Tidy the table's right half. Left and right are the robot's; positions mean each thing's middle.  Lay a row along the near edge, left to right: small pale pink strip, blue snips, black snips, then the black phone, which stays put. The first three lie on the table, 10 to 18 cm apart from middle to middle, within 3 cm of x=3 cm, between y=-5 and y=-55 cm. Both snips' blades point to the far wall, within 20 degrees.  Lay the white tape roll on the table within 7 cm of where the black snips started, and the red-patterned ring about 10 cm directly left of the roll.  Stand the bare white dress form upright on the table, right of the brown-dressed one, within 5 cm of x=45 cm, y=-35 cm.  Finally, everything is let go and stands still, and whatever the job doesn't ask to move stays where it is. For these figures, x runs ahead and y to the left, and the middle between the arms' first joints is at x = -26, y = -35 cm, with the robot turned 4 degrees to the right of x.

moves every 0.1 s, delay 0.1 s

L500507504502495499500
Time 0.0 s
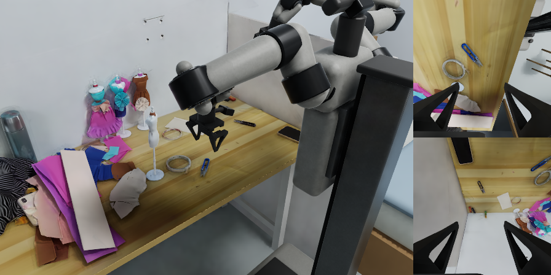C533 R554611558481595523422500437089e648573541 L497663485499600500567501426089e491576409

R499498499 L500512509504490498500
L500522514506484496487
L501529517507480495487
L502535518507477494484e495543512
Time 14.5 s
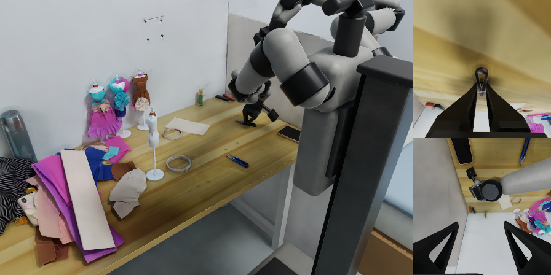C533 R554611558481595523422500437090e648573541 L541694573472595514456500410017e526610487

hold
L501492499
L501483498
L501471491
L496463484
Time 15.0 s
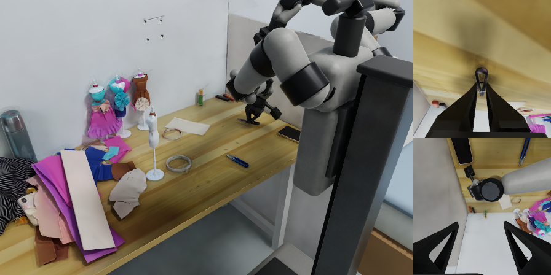C533 R554611558481595523422500437090e648573541 L544690573474596515455501411017e524610486

L494477488
L491493496
L492501498
L495501498
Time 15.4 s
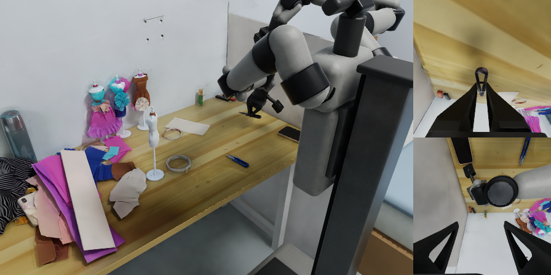C533 R554611558481595523422500437090e648573541 L544682570473595516454502411017e518606484

L498500498
hold
hold
hold
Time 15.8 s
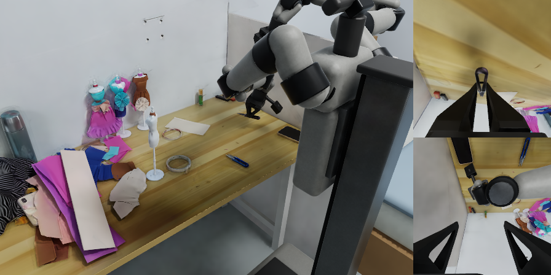C533 R554611558481595523422500437090e648573541 L543683569473595514455501411017e518606484

hold
L503501488500503500490
L505502474500507500490
L508505455500511500490
L507505444500513501490
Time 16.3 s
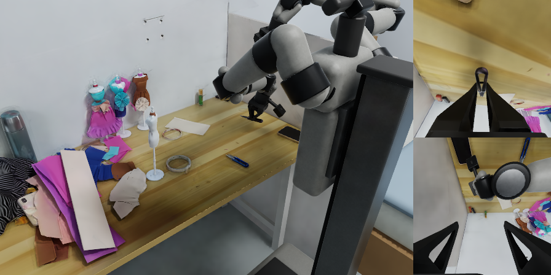C533 R554611558481595523422500437089e648573541 L546683561474595516449500414017e513606479

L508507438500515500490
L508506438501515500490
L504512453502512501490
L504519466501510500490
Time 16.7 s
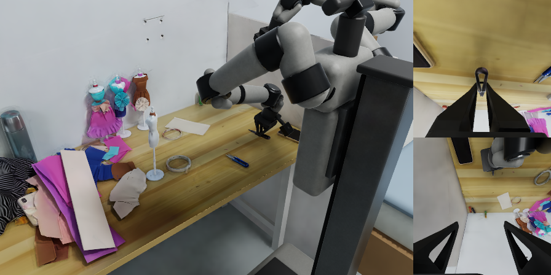C533 R554611558481595523422500437089e648573541 L551687535478595520432499427012e502603467

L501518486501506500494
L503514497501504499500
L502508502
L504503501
